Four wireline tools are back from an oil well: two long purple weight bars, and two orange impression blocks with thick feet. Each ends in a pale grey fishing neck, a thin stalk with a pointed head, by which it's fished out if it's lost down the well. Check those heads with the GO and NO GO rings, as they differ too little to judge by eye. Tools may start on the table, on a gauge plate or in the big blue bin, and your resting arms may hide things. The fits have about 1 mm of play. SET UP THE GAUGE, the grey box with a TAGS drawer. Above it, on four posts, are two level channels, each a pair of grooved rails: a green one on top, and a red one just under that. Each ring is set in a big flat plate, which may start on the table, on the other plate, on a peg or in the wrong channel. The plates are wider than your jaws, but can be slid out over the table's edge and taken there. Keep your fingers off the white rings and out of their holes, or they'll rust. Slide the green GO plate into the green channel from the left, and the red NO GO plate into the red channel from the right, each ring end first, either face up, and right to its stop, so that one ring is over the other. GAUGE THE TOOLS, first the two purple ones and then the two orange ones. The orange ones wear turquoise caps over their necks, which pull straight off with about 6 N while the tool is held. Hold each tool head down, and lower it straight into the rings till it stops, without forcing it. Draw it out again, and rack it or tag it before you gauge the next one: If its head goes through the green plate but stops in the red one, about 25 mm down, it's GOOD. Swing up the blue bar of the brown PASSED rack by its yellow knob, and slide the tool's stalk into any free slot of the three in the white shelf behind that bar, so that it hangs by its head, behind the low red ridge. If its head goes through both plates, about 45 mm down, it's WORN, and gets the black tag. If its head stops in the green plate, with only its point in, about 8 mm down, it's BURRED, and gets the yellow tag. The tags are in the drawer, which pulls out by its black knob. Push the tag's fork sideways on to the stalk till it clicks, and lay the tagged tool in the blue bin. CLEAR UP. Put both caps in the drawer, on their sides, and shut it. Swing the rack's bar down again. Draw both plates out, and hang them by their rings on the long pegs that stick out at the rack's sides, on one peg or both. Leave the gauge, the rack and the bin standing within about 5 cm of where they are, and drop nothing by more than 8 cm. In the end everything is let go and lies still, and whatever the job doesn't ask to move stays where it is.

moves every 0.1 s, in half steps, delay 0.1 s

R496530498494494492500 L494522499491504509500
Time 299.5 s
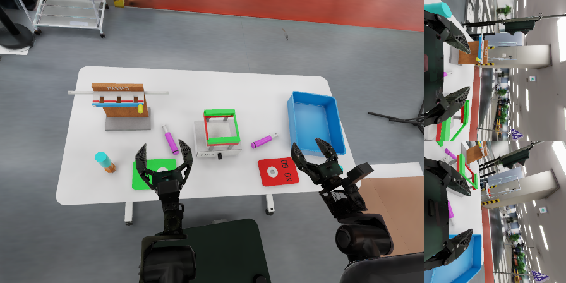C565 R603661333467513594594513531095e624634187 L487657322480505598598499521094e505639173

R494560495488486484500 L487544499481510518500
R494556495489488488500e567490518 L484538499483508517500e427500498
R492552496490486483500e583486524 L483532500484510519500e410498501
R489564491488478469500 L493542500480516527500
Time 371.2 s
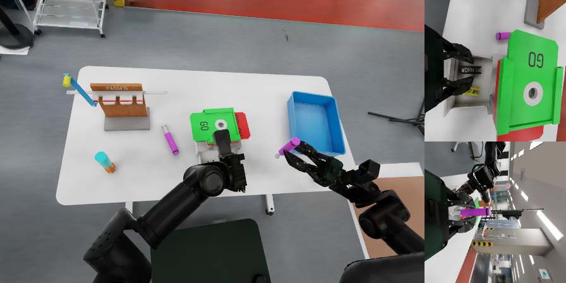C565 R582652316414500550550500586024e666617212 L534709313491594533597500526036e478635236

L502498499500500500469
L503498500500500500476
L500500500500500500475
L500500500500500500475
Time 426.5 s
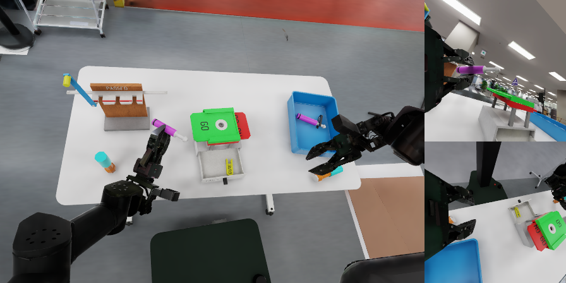C565 R618681310457589483513525596047e677583254 L488669335528469591540590518024e449618234

R560532499507486490500 L457524516484492467490
R564534496506486488500 L458522520486492466490
R559532497506486488500 L462520520486492466490
R549526497506484488500 L467520516483492466490
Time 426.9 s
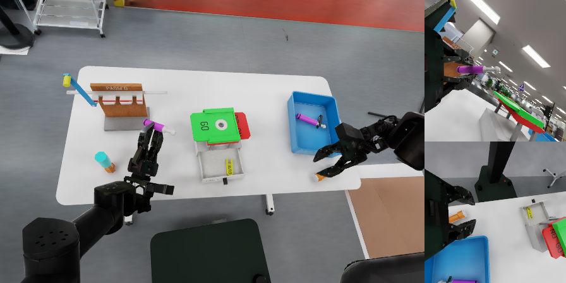C565 R629687311466593485504518598047e678582252 L479673339516474595560579512024e452621233

R547524496506484488500 L469518512484492464490
R540522498507484490500 L473516510486492466490
R540522498509486489500 L475516510484492467490
R535518497508486487500 L478512511484492464490
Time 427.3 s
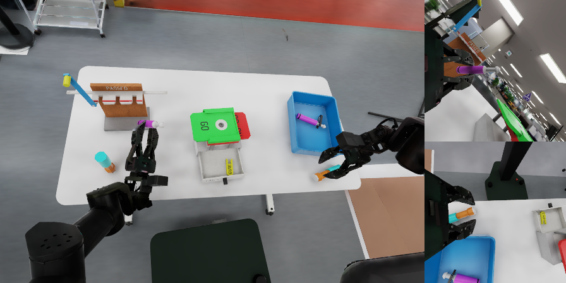C565 R638692311475596487493512599047e678582251 L473677342504483598577563507024e453623232

R531516495506484488500 L479510508486492466490
R524514495507484490500 L480510507486494466490
R525514497509484489500 L482508506484494464490e487500475
R522512497509484489500 L483506504486492466490e484496474
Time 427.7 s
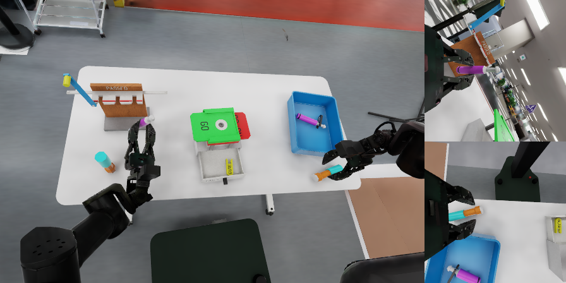C565 R644695312485599491482507598047e679582250 L469680344496494600591542506024e452623229

R517510496507486490500 L484508502487490468490
R509508496504490495500 L493506500492496479490
R508508497504490495500 L494502502492496479490
R514508500506488491500 L488504504487494472490
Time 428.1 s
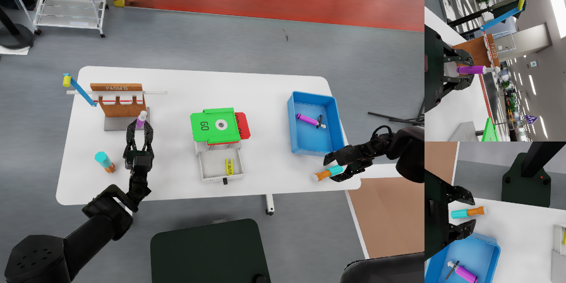C565 R647696311492600495473503596047e679581249 L466681344490504599597523508024e449622226

R509506496504490492500 L493500505490496480490
R509506496505490494500 L493498505491496477490
R512506499509488491500 L492502506488494469490
R509506496503492493500 L495496503493496480490
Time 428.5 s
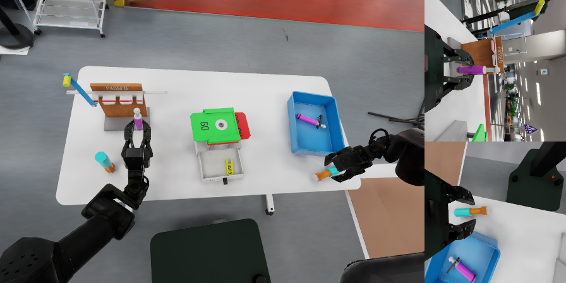C565 R650697312498600499465500594047e679581249 L464683345488515598599505511024e446620224

R501504494 L501494502
L501498502
hold
hold
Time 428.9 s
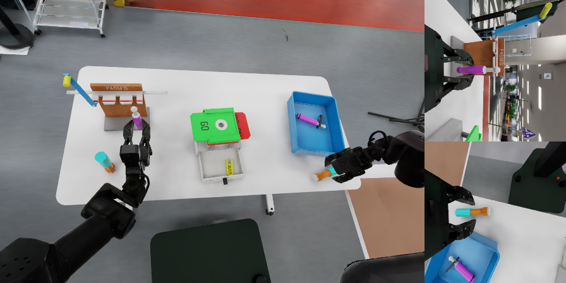C565 R650698311500600500463500593047e680581249 L464682345488517598599500512024e445619224

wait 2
R499512498 L494500516
R499524498 L489502530500500503490
R498530497 L494498536
R500528497 L498498536
R499526498 L500498532
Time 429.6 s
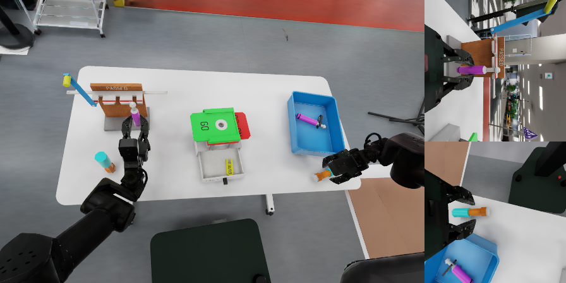C565 R650702311500600500463501593047e679583250 L462683350488518598599501512024e447620226

R499524498 L501500529
R499522498 L501500526
R500520500 L499502523
R500518500 L498500521
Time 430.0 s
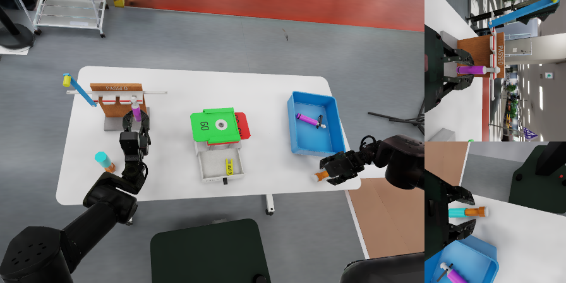C565 R650707311500600500463501593047e678586251 L461684355488518598599501512024e450621229

R499516498 L498502518
R499510498 L499500513
R499510498 L500500507
R500512500 L499500506
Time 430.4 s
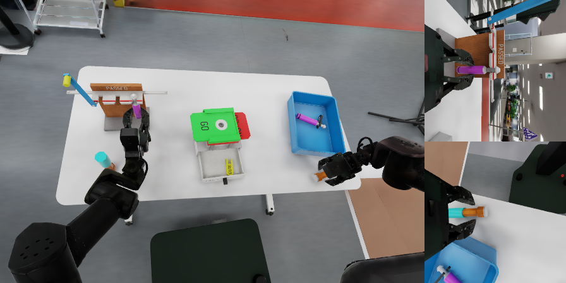C565 R650709311500600499463501593047e677587252 L461684358488518598599501512024e451622231

R499508498 L501504504
L500508503
L501506502
hold
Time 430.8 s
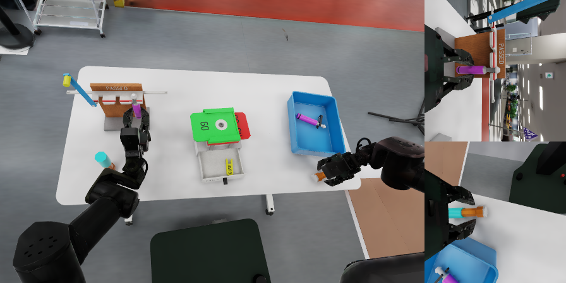C565 R650710311500600499463501593047e677588252 L461685359488518598599501512024e452622232

hold
hold
hold
R500500500501498502460 L500500500500500500519
R500500500501498502460 L500500500500500500519
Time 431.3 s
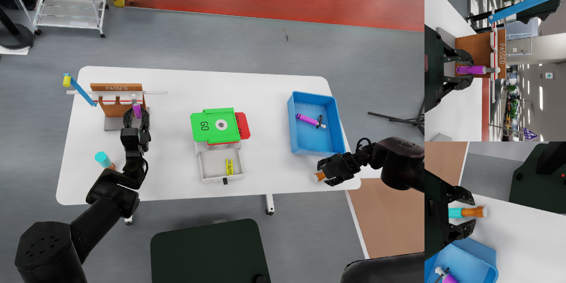C565 R650710311500600500463500593042e677588252 L461685359488518598599501512024e453623232

R504500499500500500462 L500500500500500500516
R503500500500500500475 L500502500500500500507
R503500500500500500475
R503500500500500500475
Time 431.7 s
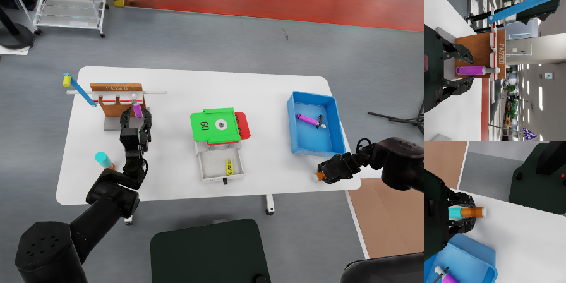C565 R650710311500600500463500593026e677588252 L461685359488517598599501512041e453623232

hold
hold
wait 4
R486472500501502502490 L505496472500500500514
R473446500501502504490 L509490447500500500514
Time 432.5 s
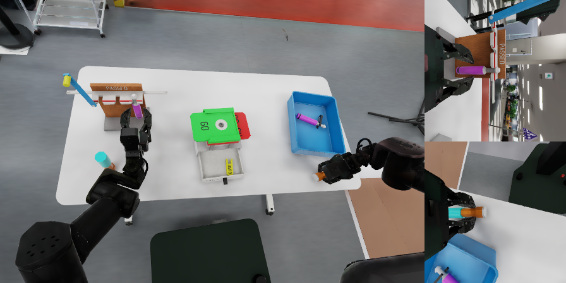C565 R650710311500600500463500593026e677587252 L461685358487517598599501513043e452622231

R463432504502502506490 L507492434497502500511
R449444507501504509490 L524490441499504498500
R435456505501504512490 L540484449
R427462505502502513490 L552482453500506497500
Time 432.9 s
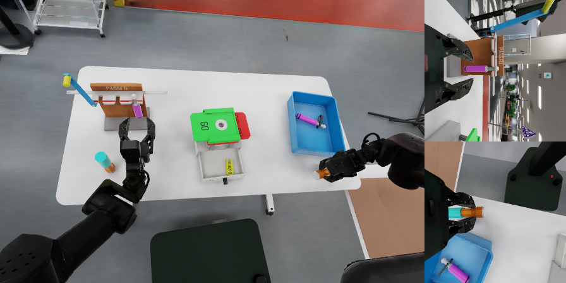C565 R642699310495600499466499594026e679583250 L465682347488517598599500512055e446619225

R449472504501502509490 L537488466
R449472504501502509490 L534490466500504497500
R438468503500504510490 L545484460
R426462503501504512490 L555482453500504497500
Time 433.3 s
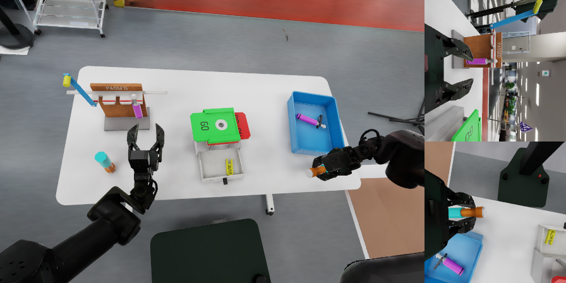C565 R632694310488599499469497595026e679582250 L474678340492516598600498509055e443618222

R445472505503502510490 L538490468e494500477
R446472504503502510490 L536490467499504498500e494500477
R438468503501504512490 L544484459500504497500
R425462505502502513490 L553480454501506494500
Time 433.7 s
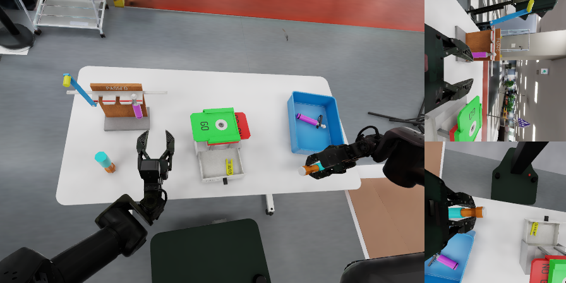C565 R621689310482598500473495596026e678582251 L483675333494515599600497506055e442617218

R445472505501500509490 L538490468
R446472504501502509490 L534490468499504498500
R436466504501504512490 L542486463502506499500
R425460505502504513490 L550484457500506497500
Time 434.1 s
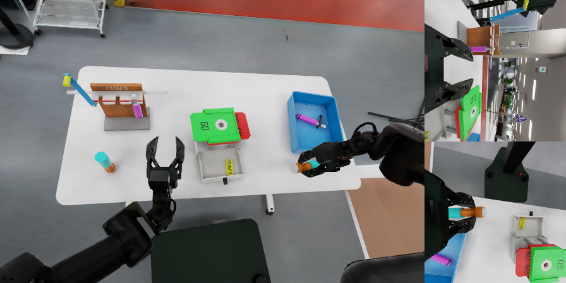C565 R610683310475597500476494597026e678583253 L492671326498514599600494503055e441617216

R446472504503502508490 L534492468
R445472502503500510490e492518506 L532490472500504497500
R435466502501504512490e491522509 L537488469500506497500
R426464496499504513490 L542488465499508496500
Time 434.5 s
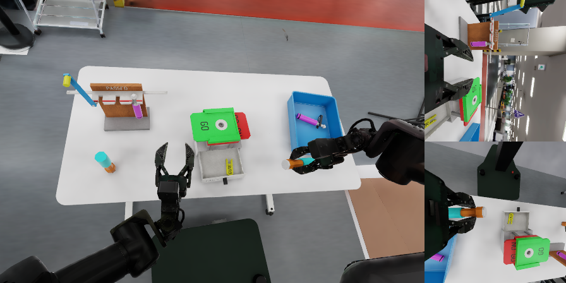C565 R599677311469595502480491598026e676585255 L500668320502513599600492499055e441617214

R444474498501500509490 L527492476
R447472501503502510490 L523494477502504499500e502506486
R437466501502504513490 L530490474502504499500e503506483
R425460502502504513490 L533492471499504496500
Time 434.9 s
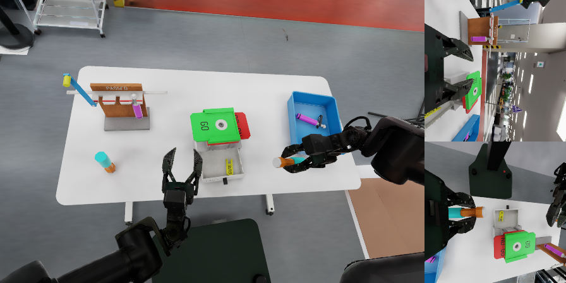C565 R588673310462593503484491598026e674588257 L506666315506512599599491495055e441618212

R446470504503502510490 L523492481
R445468502502502513490 L522492482500504497500
R437466501500506514490 L528490477502506496500
R426460499502504516490 L530490474502506496500
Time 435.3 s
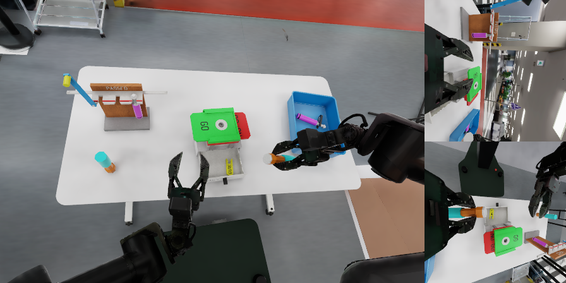C565 R577667310455589504489489599026e671591260 L512664311509511599599488492055e441618211

R453472499501500509490 L520494483
R453474499503502510490 L520494483500504497500
R438468500502506516490e480532507 L527490479502508496500
R439468497502504516490e480534507 L525492480501506494500
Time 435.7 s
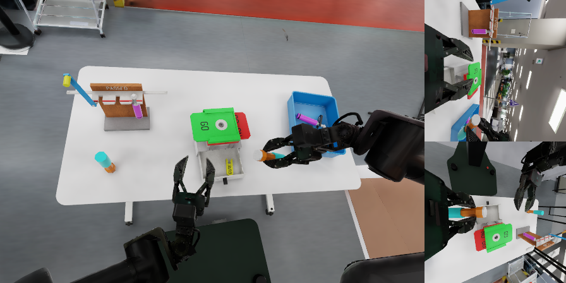C565 R566662310448585507493488599026e668595263 L516662307513510599598486489055e442619210

R440468496500506517490 L524492478501506494500
R434464498499510523490 L528490477501508494500
R454474498502506516490 L520496483500506497500
R462478498500504514490 L517494486502506496500
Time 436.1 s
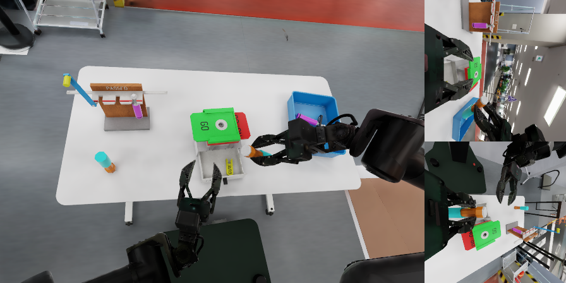C565 R555656310438578510500488599026e664601263 L521660304518508598597483484055e442619209

R450472499500508520490 L522492482504508495500
R443468499500508524490 L523494481503510493500
R449472497499508523490 L522496482501510494500
R456476497499510523490 L517496483502508496500
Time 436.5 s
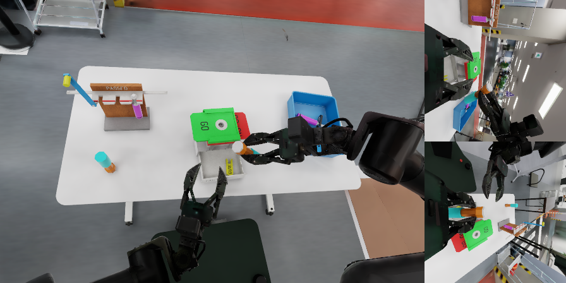C565 R546651310429569514507488599026e662606262 L526658301524505597595479478055e442619208

R459476497500510524490 L516496484504508495500
R464480494500510524490 L514498485501510494500
R467482494499510523490 L513498488501510494500
R471484494499508523490 L510496490504508495500
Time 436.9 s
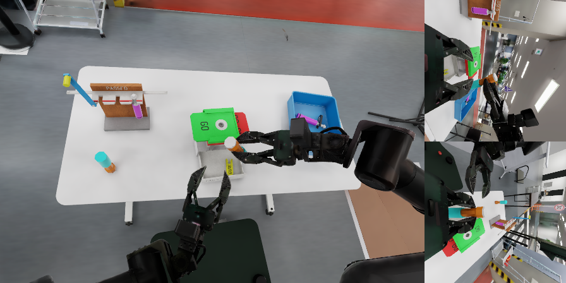C565 R538647310420557520517490598026e661612257 L529657298531502595593476471055e442620208

R472484495500508524490e494534460 L509498491504508495500
R486492498498506514490e493524473 L505500494
R485494496498506514490
R482486503501508519490
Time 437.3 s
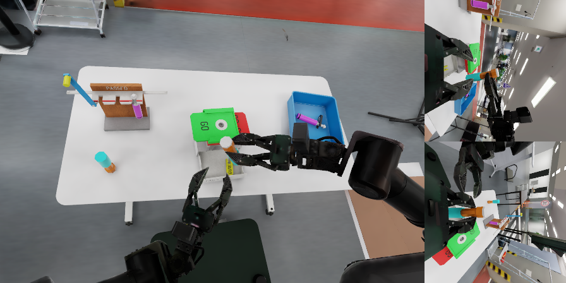C565 R534645310415546524523493597026e661617251 L531656297535499594590474466055e442620208

R488492497498506514490
R489494498499508513490
R487486502501508519490
R488492497499506516490
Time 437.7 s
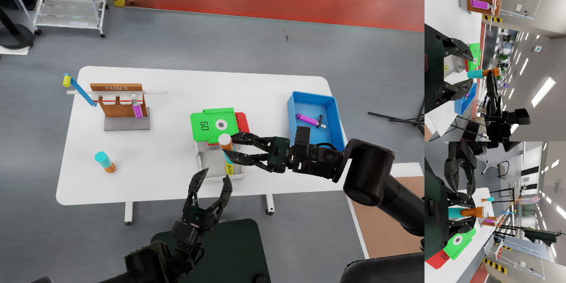C565 R531643310411537529529496596026e660620246 L531656296535500594590474466055e442620208

R490494500499508516490
R487488499501508519490
R492496499498504511490
R496498498
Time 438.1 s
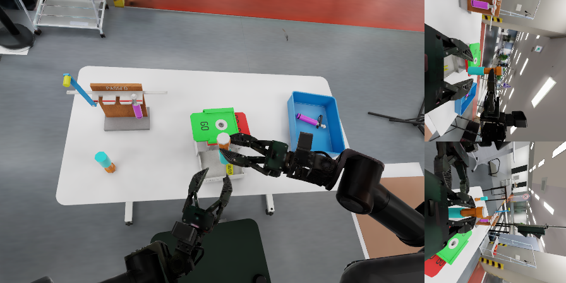C565 R529642310410527533534499594026e659622241 L531656296535500594590474466055e442620208

R497494500
R497492500
R497490500
R497490500
R497492500
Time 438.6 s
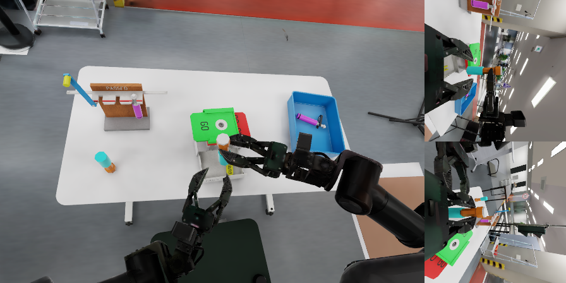C565 R529643310409527533534500594026e659623240 L531656296535500594590474466055e442620208

R498496501
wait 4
L511504519498500501500
L518508536
L523502540498500501500
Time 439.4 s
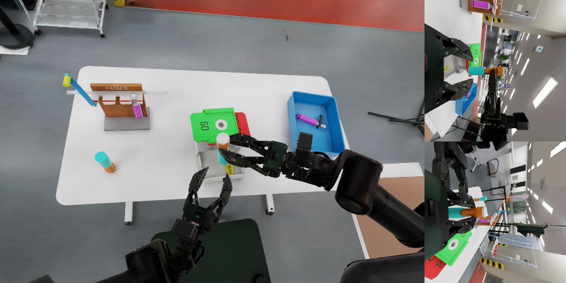C565 R529642310409526533534500594026e659623240 L531658298535501594591474467055e443620209

L516500530
L513496525
L512498523
L508496521
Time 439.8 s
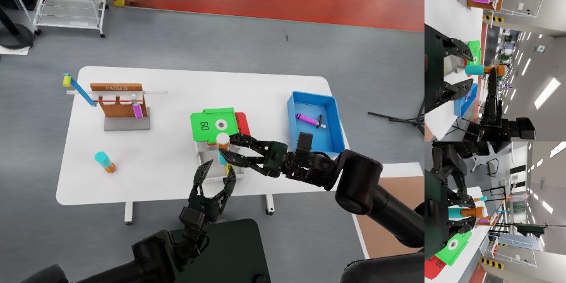C565 R529642310409526533534500594026e659623240 L534658304535502594591474467055e445622212

L508496519
L507498517
L507498517
L507498517
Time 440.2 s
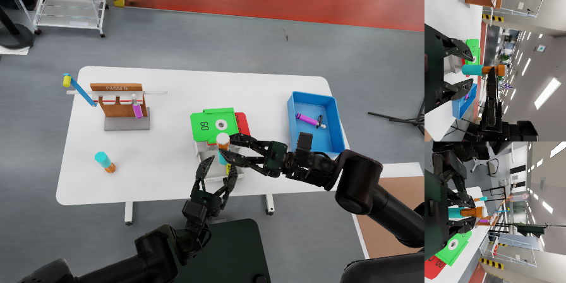C565 R529642310409526533534500594026e659623240 L536658307535502594591474467055e446623214

L507496513
L505496507
L502498503
hold
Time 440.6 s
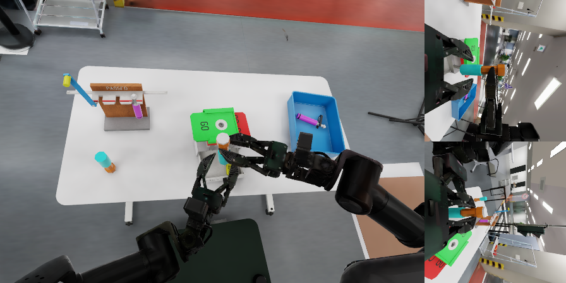C565 R529642310409526533534500594026e659623240 L536658309535502594591474467055e447623215

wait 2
L501500502500500500460
L500500500500500500460
L500500500500500500460
L500500500500500500467
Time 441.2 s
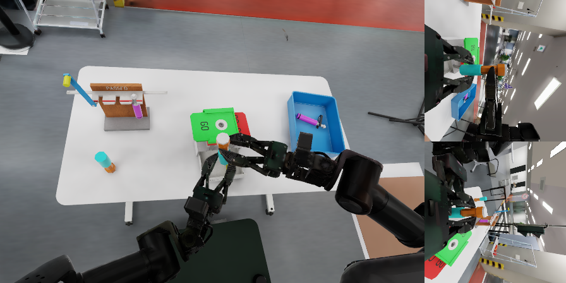C565 R529642310409526533534500594026e659623240 L536658309535502594591474467033e447624215

L500500500500500500467
L500500500500500500467
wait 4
R500496500 L500504500
R498492501 L502508499
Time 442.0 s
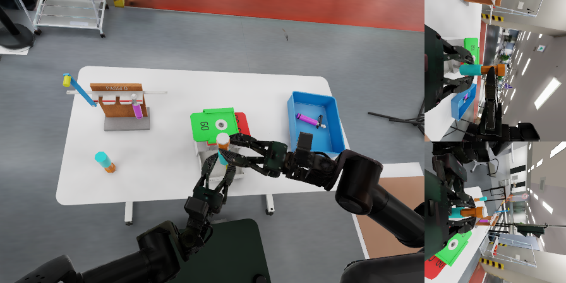C565 R529642310409526533534500594026e659623241 L536658309535502594591474467034e447624215

R497486500 L502512499
R494482499 L502516496
R494484499 L502514496
R493482497 L499514496
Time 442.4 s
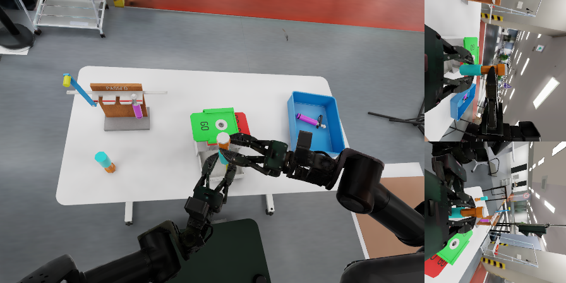C565 R529642310410528533535501594026e659623241 L537658310535500594591474466034e448624215

R493482497 L499514496
R493482497 L499514496
R493482497 L499514496
R493482497 L499514496
R493484497 L499514496
R496486498 L501514494
R496488498 L501516494
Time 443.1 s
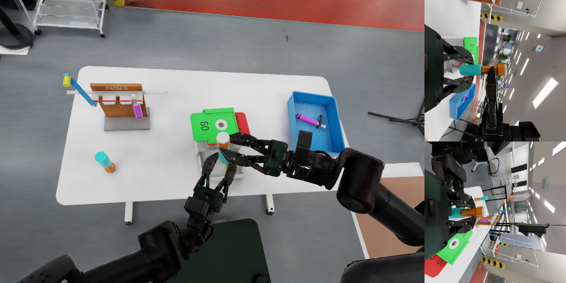C565 R529642310410528533535500594026e659623241 L537658310535500594591474467034e448625215

R496490498 L500516493
R496490498 L500516493
R496492498 L500518493
R496494498 L500518493
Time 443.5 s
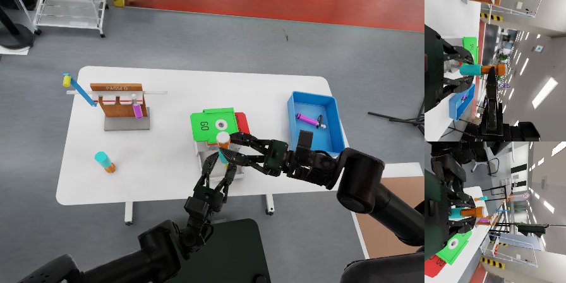C565 R529641310410528533535500594026e659623241 L537658310535499594590474467034e448625215

R498496497 L500520493
R499496498 L501520492
R499496498 L501520492
R507526503498502494490 L501508494
R511534505497502492490 L501496502
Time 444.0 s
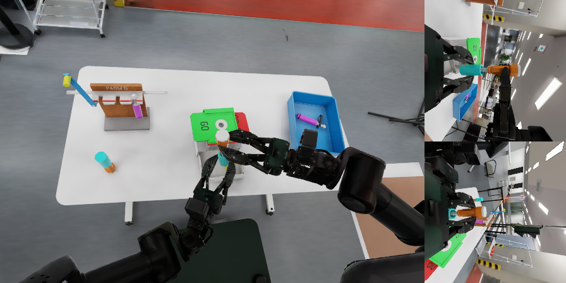C565 R527636310408523532533500594026e659623242 L537661309535502594591474467034e448625215

R510524503 L501496502
R507514503 L500496500
R504508502 L500496500
R501506502
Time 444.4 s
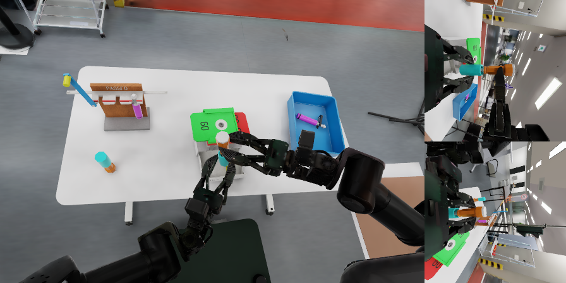C565 R528639310409526533534500594026e659623241 L537661309535502594591474467034e448625215

R501504502
hold
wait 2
L504520499
L509542499
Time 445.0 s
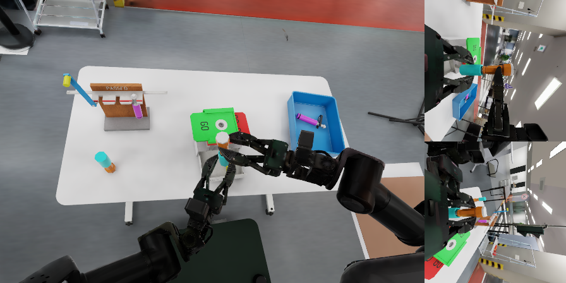C565 R528640310409526533534500594026e659623241 L537661309535502594591474467034e449625215

L513558493
L514558492
L514558492496500505490
L513558493495500511490
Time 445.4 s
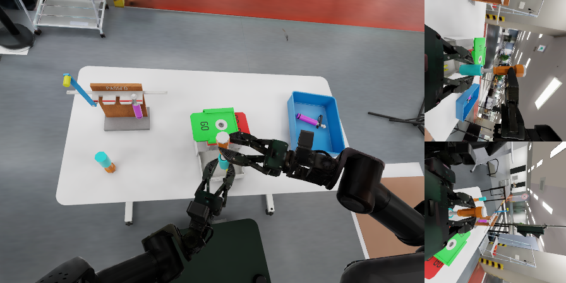C565 R528640310409526533534500594026e659623241 L539670309535502594591475467034e454629215

L506540501492500523490
L497526507490500534490
R528502512501502502490 L491504511493500532490e472476505
R555506522 L490502510494502526490e476480505
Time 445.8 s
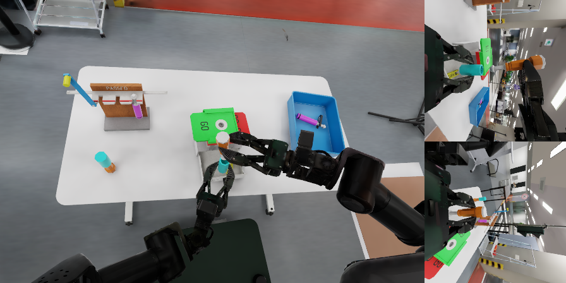C565 R529639310409526533534500594026e660622241 L540678309533513593594490468034e453629216

R570516529500504500490 L491502509493502525490
R569516527 L490504510493502527490
R569516527498504501490 L494502509494504529490
R555512522 L496502508496504522490
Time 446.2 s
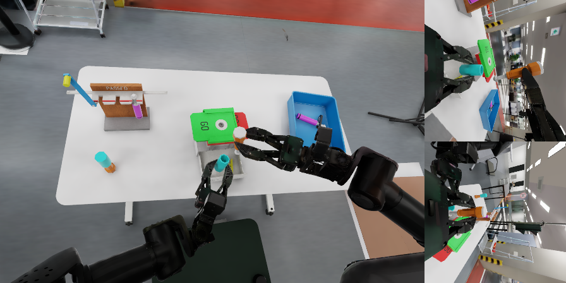C565 R541640316409524535536499593026e666617238 L538680310531525592594507467034e449624218

R555514522500504500490 L494502509494504526490
R562512525501504502490 L493508507490506534490
R544512517 L499496508497506520490
R539512514500504500490e507494483 L497496510498506521490
